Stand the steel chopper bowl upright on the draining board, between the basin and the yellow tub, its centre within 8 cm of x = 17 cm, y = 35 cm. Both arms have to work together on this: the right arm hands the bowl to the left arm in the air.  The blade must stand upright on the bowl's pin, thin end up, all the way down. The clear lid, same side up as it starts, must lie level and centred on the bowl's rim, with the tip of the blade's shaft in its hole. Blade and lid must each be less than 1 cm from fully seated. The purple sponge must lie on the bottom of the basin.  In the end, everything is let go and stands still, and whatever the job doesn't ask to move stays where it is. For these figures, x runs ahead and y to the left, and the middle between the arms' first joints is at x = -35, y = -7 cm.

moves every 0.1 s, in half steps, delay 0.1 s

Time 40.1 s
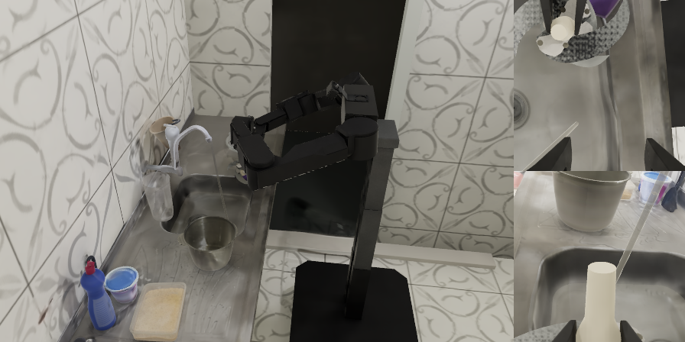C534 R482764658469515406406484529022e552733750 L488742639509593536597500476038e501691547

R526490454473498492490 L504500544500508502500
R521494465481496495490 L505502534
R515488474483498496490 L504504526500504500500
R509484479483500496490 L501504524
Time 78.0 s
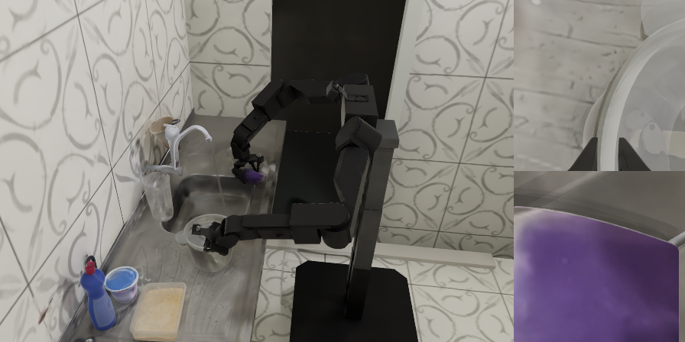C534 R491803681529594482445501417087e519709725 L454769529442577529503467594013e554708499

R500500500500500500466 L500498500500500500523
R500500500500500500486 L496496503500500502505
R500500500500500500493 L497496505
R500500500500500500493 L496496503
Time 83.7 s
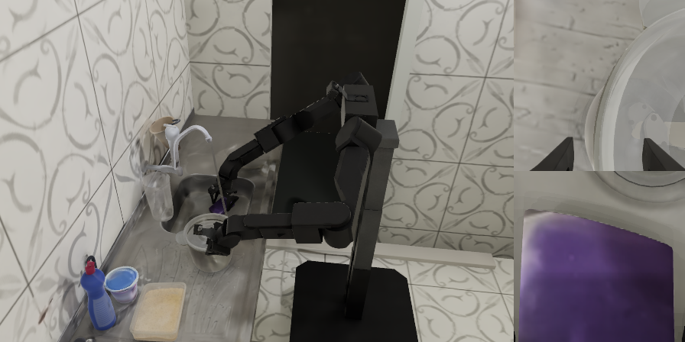C534 R456827656479593472421500561090e524742704 L457768528444577529503467594036e556706498

R503470506 L520460485
R505440509 L521462489
R500440498495498505500 L513474494
R496432499495498505500 L511476492
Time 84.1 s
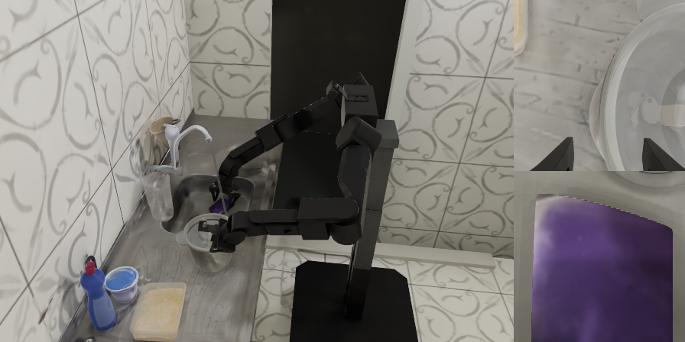C534 R458821658479594474421500561090e525742708 L461762525443577528503468595036e560700496

R502424498 L515474494
R495422497493498505500 L515474490
R494422503495498507500 L513470488
R496422503 L513472492
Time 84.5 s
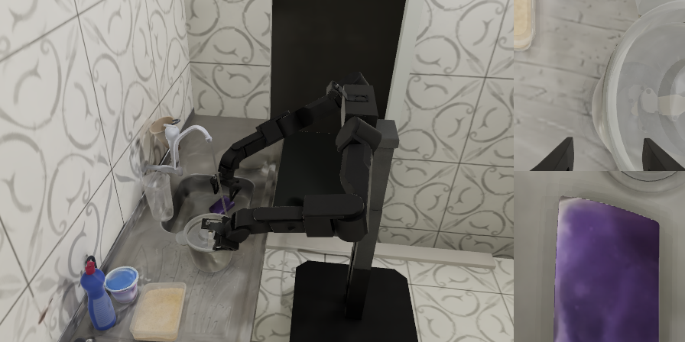C534 R460812658481595474420501561090e527741715 L463758524443577528503468595036e563696495

R494420499495500505500 L513474494
R490440499495500507500 L507480493
R486444502497500506500 L506484497
R489444506 L506486499
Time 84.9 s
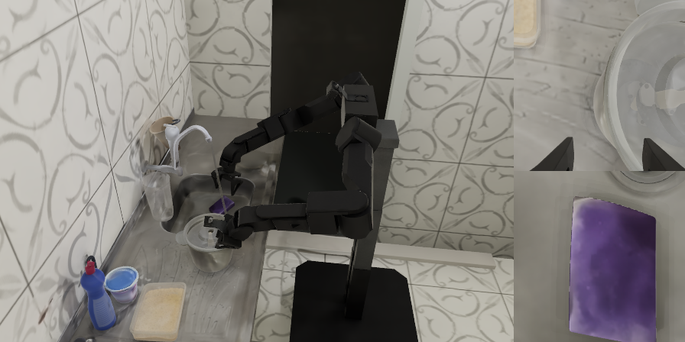C534 R462805658482595474420501560090e529740719 L465756523443578528503468595036e565693494

R485442506497500506500 L506484497
R482444504497500506500 L503484495
R486452504497500505500 L504486497
R488456504497500505500 L504488497
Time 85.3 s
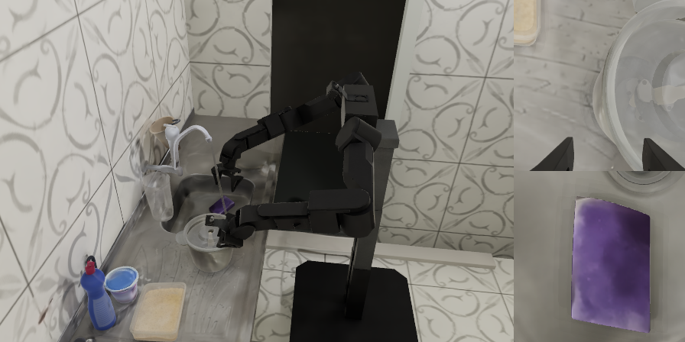C534 R461800659481595473420501560090e529739721 L467754523443578528503468595036e566691494

R489456506497500505500 L504488497
R487456506497500506500 L504486497
R485456506497502506500 L502488498
R486462504 L500490498
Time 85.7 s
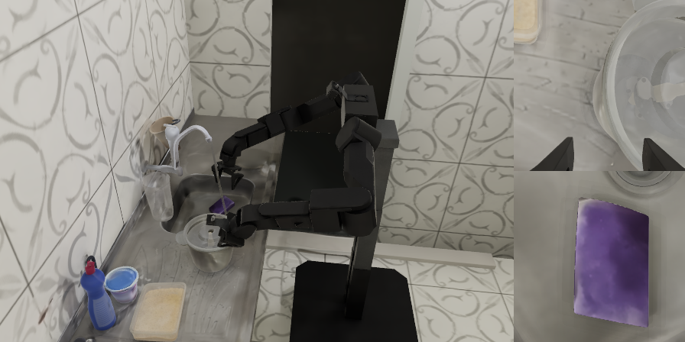C534 R462798659481594473420501560090e529738722 L467753522443578528503468595036e566690494

R486466502 L500492500
R488470502 L500492498
R486470504 L500492498
R486472504 L498492498
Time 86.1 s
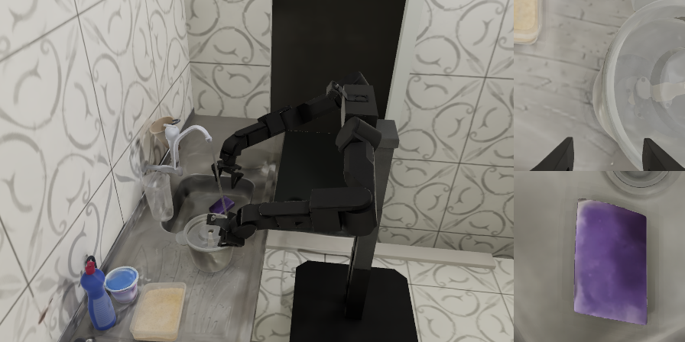C534 R462797659481594473420501560090e529738723 L467753522443577528503468595036e567690494

R486472504 L500494498
R488478504 L500496500
R496488501
hold
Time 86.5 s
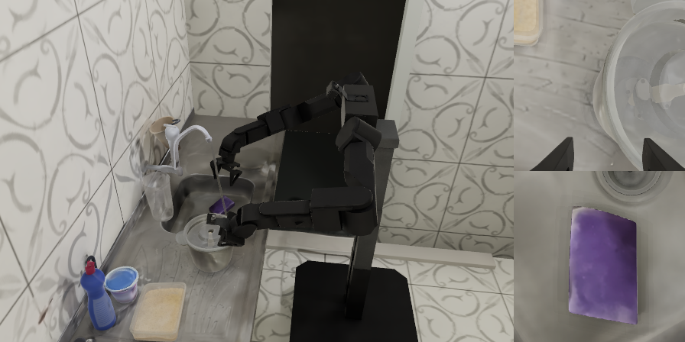C534 R460794659479594472420500560090e529737723 L467752522443577528503468595036e567689494

hold
hold
hold
hold
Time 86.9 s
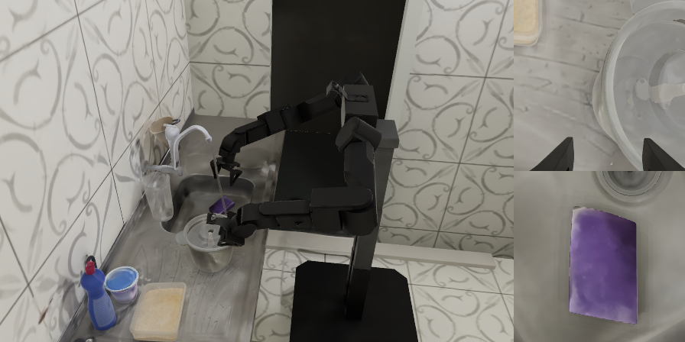C534 R460794660479594472420500561090e529737723 L467752522443577528503468595036e567689494

hold
hold
hold
hold
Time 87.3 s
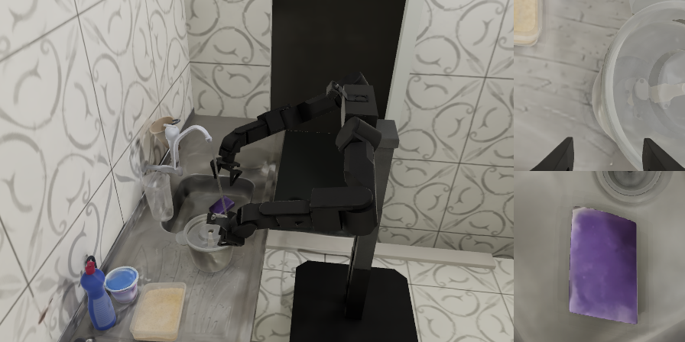C534 R460794660479594472420500561090e529737723 L467752522443577528503468595036e567689494

hold
hold
hold
hold
